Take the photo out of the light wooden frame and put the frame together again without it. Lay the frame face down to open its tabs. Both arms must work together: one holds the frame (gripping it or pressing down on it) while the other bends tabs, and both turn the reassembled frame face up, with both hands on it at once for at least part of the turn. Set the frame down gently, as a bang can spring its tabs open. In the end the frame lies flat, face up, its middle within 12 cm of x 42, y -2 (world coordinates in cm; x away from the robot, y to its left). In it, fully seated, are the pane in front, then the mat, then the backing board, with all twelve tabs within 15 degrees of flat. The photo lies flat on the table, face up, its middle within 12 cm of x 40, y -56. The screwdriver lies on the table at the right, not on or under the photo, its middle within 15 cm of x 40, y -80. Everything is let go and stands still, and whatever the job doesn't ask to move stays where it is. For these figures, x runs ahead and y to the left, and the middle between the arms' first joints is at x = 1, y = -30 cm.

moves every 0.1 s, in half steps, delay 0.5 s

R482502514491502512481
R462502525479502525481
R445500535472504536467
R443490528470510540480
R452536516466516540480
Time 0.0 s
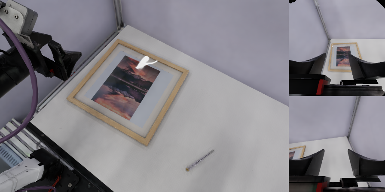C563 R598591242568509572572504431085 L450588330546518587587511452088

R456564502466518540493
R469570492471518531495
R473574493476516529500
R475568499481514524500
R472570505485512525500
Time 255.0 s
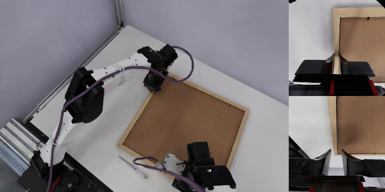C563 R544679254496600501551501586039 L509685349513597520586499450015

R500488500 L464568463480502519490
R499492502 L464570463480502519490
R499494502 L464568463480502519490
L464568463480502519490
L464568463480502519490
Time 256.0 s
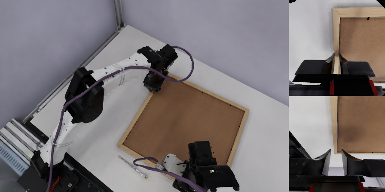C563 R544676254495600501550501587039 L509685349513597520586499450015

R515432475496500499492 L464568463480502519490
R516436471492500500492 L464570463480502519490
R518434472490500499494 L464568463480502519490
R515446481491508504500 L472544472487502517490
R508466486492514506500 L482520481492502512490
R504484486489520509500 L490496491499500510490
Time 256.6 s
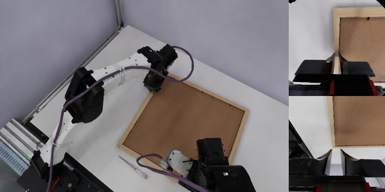C563 R546663255495600506550497586030 L509685349513597520586499450015

R501492490489524511500 L498472501504500507490
R499492502489536516500 L488448497507494512490
R497496510488546520500 L481426493512488518490
R496500515485554523500 L466422480514478518490
R494502515483558524500 L448422469514466516490
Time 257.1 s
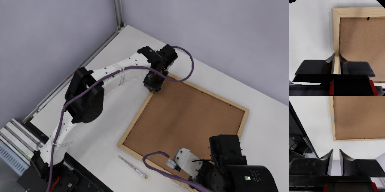C563 R549652254493600505554500584024 L509685349513597520586499450015

R492502514482558526500 L433434463511456511490
R492500514484558527500 L422426466514450508490
R500500500500500500500 L500500500500500500490
R500500500500500500500 L500500500500500500490
R499504498499494498500 L522502518501508496490
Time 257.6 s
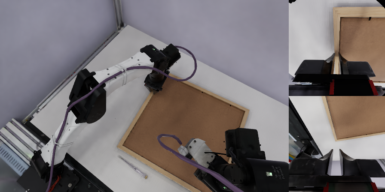C563 R551647256485599507571506570024 L509684346506598519588504453016

R501506498 L515494514504506495490
R501508498 L513494512504504495490
R501508498 L513494512504504495490
R499504504497510503500 L513486512505504495490
R498502508496520507500 L513476512509504496490
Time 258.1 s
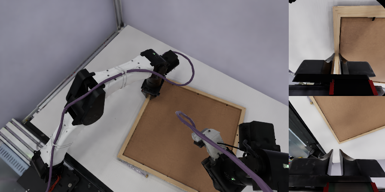C563 R552645258480598509580510559024 L505685342500599516591507459016

R499498512494530513500 L511464511513504497490
R498498516493538517500 L511452511515506498490
R497502518490542520500 L508438515519504499490
R493508519488544522500 L508422515523504500490
R491510518485544523500 L507412512525504501490
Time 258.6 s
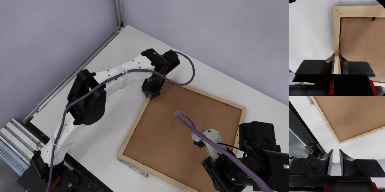C563 R552645258480598509580511559024 L505685342500599516591507459016

R491508518487544523500 L505404512527502499490
R491506518487544523500 L498406508525500499490
R491506518488544522500 L493402504524496496490
R490504520488544522500 L485404500522492494490
R492506523489544524500 L478404496521488491490
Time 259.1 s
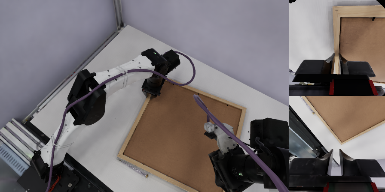C563 R553641261474596514590518538024 L505684342499598518590509458016

R494506523489544524500 L473406493519484491490
R493506525489544524500 L472410495518480488490
R494506529489544524500 L473414493518476486490
R493504531492544523500 L471418492519472484490
R495506534492544523500 L471420492519468484490
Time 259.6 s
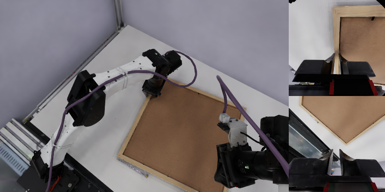C563 R554640263469593518594527518024 L504682341497598520591511459016

R494508536494544523500 L471420494519464482490
R493512542494544523500 L472422495519462482490
R492518545496544524500 L471426494521458483490
R486530550494544523500 L468426495521454483490
R483540553494544523500 L466428495523452484490
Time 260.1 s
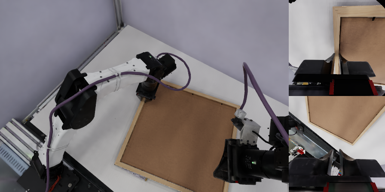C563 R554638264464591522592538492024 L496681335493598518594513469016

R478550556492544523500 L464430496523448484490
R475554562494544521500 L462432496523448484490
R471554567496544522500 L460434495525446484490
R466554570498544522500 L458436495525444484490
R464552571498544522500 L456436494525444484490
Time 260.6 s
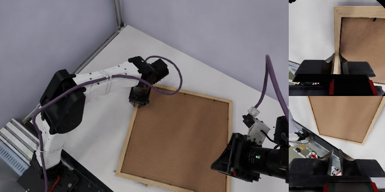C563 R552639268461588529584546473024 L490681328490598516598513483016

R466550572501544521500 L454438494525444484490
R476536558502532517500 L453442491525444486490
R484524543503522511500 L449444490525444486490
R492514531504512507500 L448448486523444485490
R492516521501508504500 L445452483522444487490
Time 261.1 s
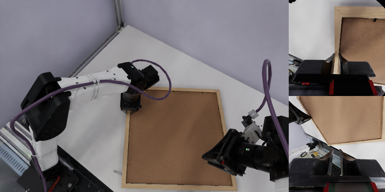C563 R549648275461585534570552451024 L481680320485598515599514505016

R490518514499504504500 L445454481522446487490
R491520512 L446458479522446489490
R492518508 L447460475520446489490
R494516507 L445464473519446491490
R497514503 L446466469517446492490
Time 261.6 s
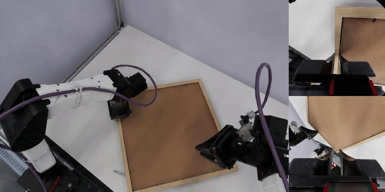C563 R547650280462583540560556443024 L471679311482598513595514529016

R499510502 L447470467517448492490
R500508500 L449472467514450494490
L451476466512452493490
L459482468512456495490
L463488469512460495490
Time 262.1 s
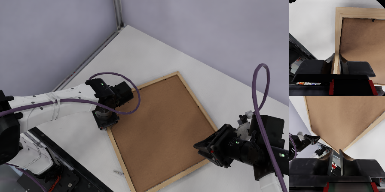C563 R546651282461583541559556442024 L461678303480597511585512551016

L470498475512466493490
L475504479512472493490
L483510487513478491490
L491512494515482492490
L496506499512486493490
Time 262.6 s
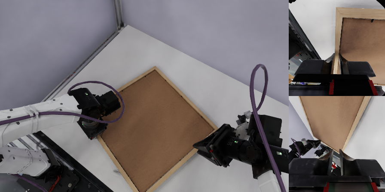C563 R546653282461583540558556441024 L452679295478597509571510570016

L499508504512488493490
L502508507512490493490
L498510506512490493490
L498516506512490493490
L498522506512490495490
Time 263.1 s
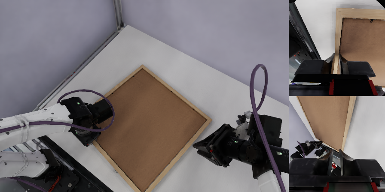C563 R546653282461583540558556441024 L449683291479597510566507575016

L498522506511490497490
L498528506511490497490
L500530506511490497490
L500528506512490495490
L500528506509490496490
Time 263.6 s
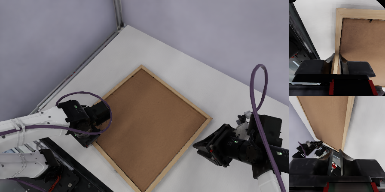C563 R546653282461583540558556441024 L449683291482598512566503575016

L504526509509490496490
L504524509509490496490
L504526509509490496490
L502526507509490496490
L502526509509490496490
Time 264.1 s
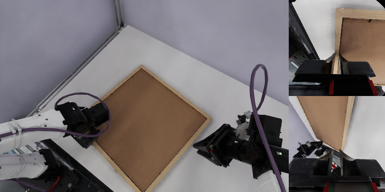C563 R546653282461583540558556441024 L449684291483597514566501575016

L504526509509490496490
R474500489500500492500 L505514514505496495490
R446504477500502484500 L505504520501502496490
R441504473499502481500 L503504518499504496490
R438496470501506473507 L504494516497504497490
R448486479507512469507 L504484516497502497490
R463492484508516471505 L504482516
R456496480506516471500 L503476518498498499490
R453498481507518469500 L506470516499498498490
R464498486505518472500 L506468516499498498490
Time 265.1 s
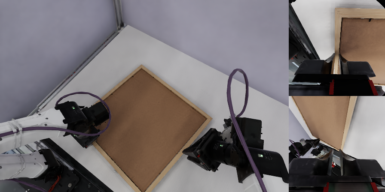C563 R535655277462586534565551443025 L449684291483598512568503574016

R455498483506518471507 L513468520
R457498482507520469507 L520470524499496496490
R469500485506522471506 L522472525
R463504477506520471500 L531476531500496494490
R466510474506522471500 L536478537502496492490
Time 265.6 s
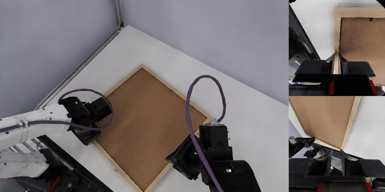C563 R521655271476591533572540444031 L449683293482598508568507573016

R477510477505522472500 L534478534502496492490
R470520473504520472500 L538480537504496493490
R472532474504520472500 L539480540504496493490
R482534481503520474500 L536480537504496493490
R473546478502518471500 L538480542505496491490
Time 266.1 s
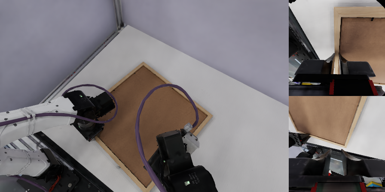C563 R508656267489593534577530443038 L452682297480598506568509573016

R471550478502520471500 L540480542506496491490
R478544482502520471500 L537480539506496491490
R472542480504518472500 L538480542506496491490
R471538486508518471500 L535480539506496491490
R478524498511518476500 L532480536506496491490
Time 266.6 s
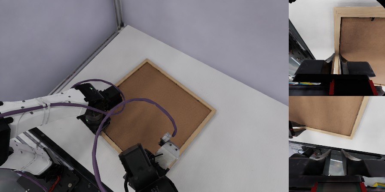C563 R497659260499594535579522443038 L457682301479598504567511573016

R482532503512516478500 L527482530506496491490
R497534512513516483500 L520486526509496490490
R503536518513514483500 L518486524509496490490
R502534517512512485500 L518488524509496490490
R501522519513510489500 L518488524509496490490
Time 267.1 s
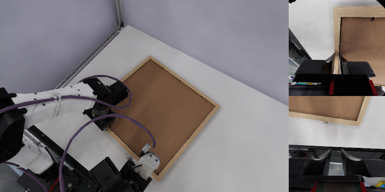C563 R486669253512595530580509441038 L462682306479598504567511573016

R505508520515510492500 L518496524511496489490
R508498523516510494500 L516502523512496487490
R511494522514508494500 L515504521512496487490
R511496520515508492500 L513508520512496487490
R513496520515508492500 L511510520514496487490
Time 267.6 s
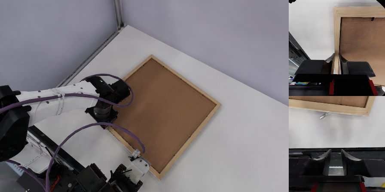C563 R484676251519594528579503439038 L463683307480598504567511573016

R512496518512506493500 L511514520514496487490
R509496513510504494500 L513518520514496487490
R506498508505502495500 L511522520513496489490
R505500504 L511522520511496489490
L513522520511496491490
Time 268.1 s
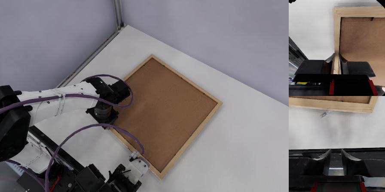C563 R484676253521593531577504437038 L464684307482598506567508574016

L511522520508496492490
L511522520508496492490
L511522520508496492490
L511522520508496492490
L511522520508496492490
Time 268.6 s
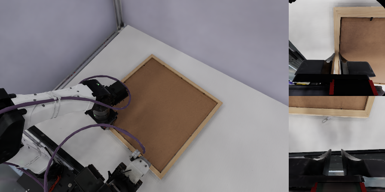C563 R485676254523591535577505436038 L464684307485598508568504574015

L511522520508496494490
L509506519504500495490
L507492519501504498490
L507478519496504499490
L507466519494504500490
L506454514494502500490
L502444509491502502490
L501444504492500500490
L501450502494500498490
L499456498
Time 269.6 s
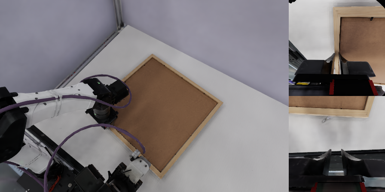C563 R485676254523591535577505436038 L464683309484599506568507573016

L499462496
L499464496
L499464496
L499464496
L499464496
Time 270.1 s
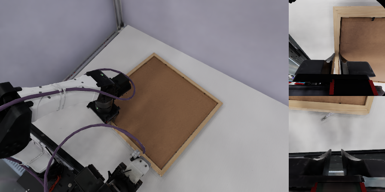C563 R485676254523591535577505436038 L465680310482598503568511572015

L499468496
L499474498
L499480498
L498486499
L501492502
L503498505
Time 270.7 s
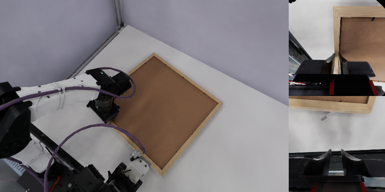C563 R485676254523591534577505436038 L465678310481598502568512572015

L502502507
L502502507
L502502507
L502502507
L502502507
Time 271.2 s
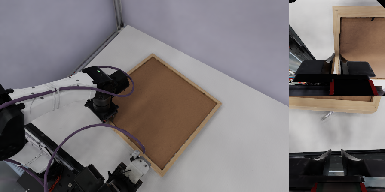C563 R485676254523591534577505436038 L465675309483599501568511573015

L502502507
L503502505
L503502505
L503502505
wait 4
R507472496501500504500 L501500498
R515442490500500506500 L499498496
R518434488502500509500 L499498496
R524408490505500512493 L496494491501502498490
R531392494506500514493 L494492484501504498490
R530408498507500512494 L494492484
R543414503506500516500 L489494472500508500490
R554422508505498518500 L485498463497512503490
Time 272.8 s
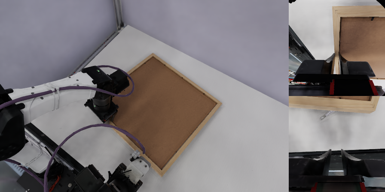C563 R486674252523592533577503437038 L465675309483598501568511572015

R545438508503498518500 L485500465497512503490
R560448508505498518500 L484500460495514503490
R567464506503496518500 L483504456495514503490
R559474504502494515500 L481506455495514505490
R563466519507496519500 L482506452493512504490
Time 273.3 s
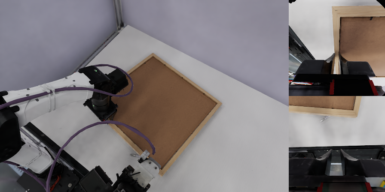C563 R493660252516593534576510436031 L464673309485599504569508572015

R560462525511492522500 L482508452493510504490
R551468520511492522500 L482508453493508504490
R560464523511492522495 L482512452493508504490
R558462524513490522495 L481514449493506504490
R550466522511490522500 L482516453491504504490
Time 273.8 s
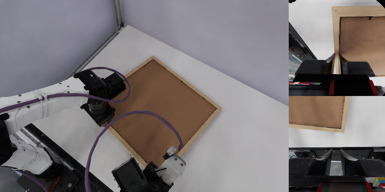C563 R507655254510594532575514435031 L462673305485599506572507569015

R558466524513492522500 L482516453491504504490
R558464524513490522500 L483518456490504506490
R548466523515490521500 L484518458490502506490
R555460525517490521500 L486520461490502506490
R556454530519488522500 L483522462490504506490
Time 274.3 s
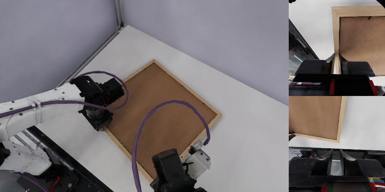C563 R521651257501595532572521434026 L461673301485599508573506568015

R548452530519488520500 L483520464490504506490
R552452543519490520500 L485528465491504504490
R551460549517488521500 L484534467493504502490
R536472543514488518500 L486532467491504502490
R537488554511490522500 L486536467493504502490
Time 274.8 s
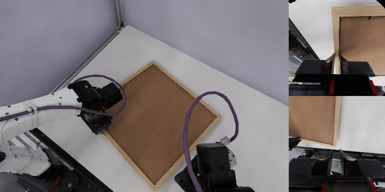C563 R533651258492595531570527434026 L460674300486599508573504568015

R531492562512490524500 L488538470493504502490
R522488564513490522500 L488538470491504502490
R526494571515492523500 L488536470491504502490
R522492572517492521500 L488534470491504504490
R519488574517492521500 L488534470491504504490
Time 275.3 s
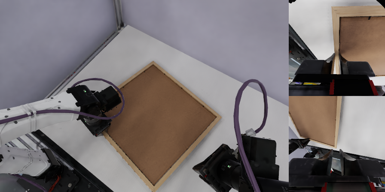C563 R545648264483592535567537435026 L460677299488599510573501568015

R520490570518494519500 L490530470491504504490
R517488559516496517500 L490528470491504504490
R513484551516496517500 L488524470491504504490
R510480546517496515500 L488524470490504506490
R510480540515496512500 L488522470490504506490
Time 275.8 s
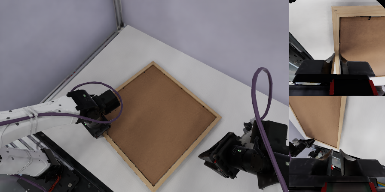C563 R551651276471589534564545437026 L460681299490599512573499568015

R508480533514496510500 L488522470490504506490
R506482531512498509500 L488522470490504506490
R506482531512498509500 L488522470490504506490
R505482526512498509500 L486522469490504506490
R505480520511498507500 L486524469490504506490
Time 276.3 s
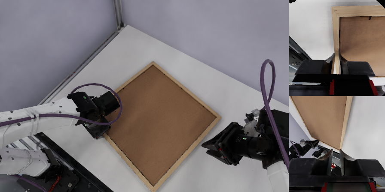C563 R554654283464586536561551439026 L460683299491599513573498568015

R502478515511498507500 L487524472491504504490
R500476515511498505500 L487520474491504504490
R500478515511498505500 L486516475490504506490
R500480515511500505500 L486516475490504508490
R501482513509500505500 L486516475490504508490
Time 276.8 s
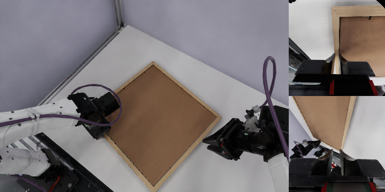C563 R555655286462585536560553439026 L460684298492599513573497568015

R501488511508500502500 L486516475490504508490
R502490509506500502500 L486516475490504506490
R502494509 L485516477490504506490
R502496507 L485516477490504508490
R503500505 L485516477490504508490
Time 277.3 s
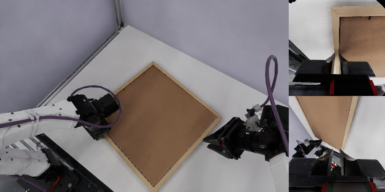C563 R555653287460583538559555441026 L460684298493599514573496568015

L485516477490504508490
L485516477490504508490
L485516477490504508490
L485516477490504508490
L485514477490504508490
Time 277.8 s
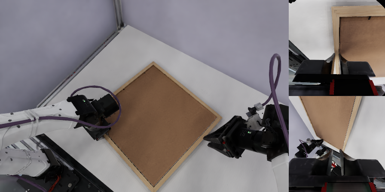C563 R555651288459582540558557442026 L460685298493599514573495568015

L485514477490504508490
L485514477490504508490
L485516477490504508490
L485516477490504508490
L485514477490504508490
L491514489493504504508
L496514499496504501500
L502514509501504498514
L506514516503504497509
L506508516503502497512
L511504520504498493505
L513486514504496493500
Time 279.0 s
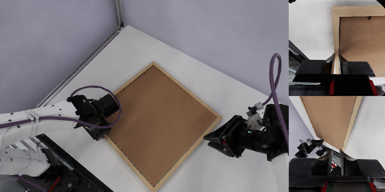C563 R555651288459582540558557443026 L460685298493599514573495568015

L515468512504494493500
L516448509504494493500
L517428505504494493500
L519434515504510495500
L515454521503524497500
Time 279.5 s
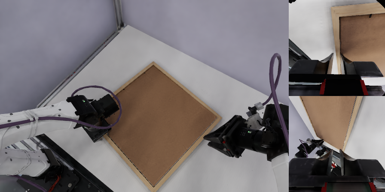C563 R555651288459582540558557443026 L459684297492599514577497564029

L509474527499538502495
L508484531499548502495
L510484540501552502493
L513484545502554501500
L518484548504556499495
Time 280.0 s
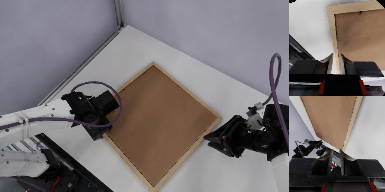C563 R555652288459582540558557443026 L462677298497599515581494558029

L522484549505556497500
L521484551505556497495
L521482551505556495500
L521482553505556495495
L521484553505556495500
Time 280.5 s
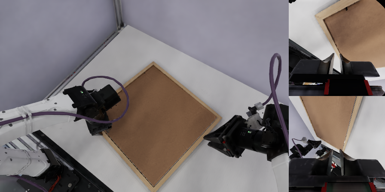C563 R555652288459582540558557443026 L461676300498599513596498528021

L521484553505556495494
L521484553505556495500
L520484555505556495495
L520484555505554495500
L520484555505554495500
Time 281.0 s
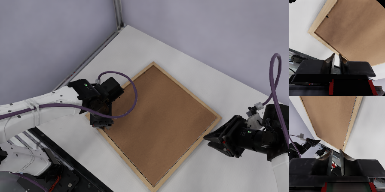C563 R555652288459582540558557443026 L462675305502599511600499493014

L521484553505554495500
L521484553504556495500
L519484553504556495500
L517486552503556497492
L513488549503556497492
